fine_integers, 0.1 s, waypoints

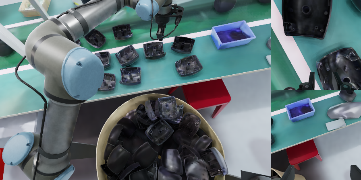R 373 -527 446, 51 3 -86, 1 -100 -4, 87. L 685 26 112, -1 -3 -100, -99 11 1, 33. Camera 76 -7 766, 37 16 -91, 19 -98 -10
37336,-52679,44624,-29974,47,-8139,8734,68456,2616,11175,20818,-23158,272,3254

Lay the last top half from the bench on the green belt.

37337,-52679,44626,-29974,47,-8139,8736,66962,-4247,11712,18602,-24699,530,3233
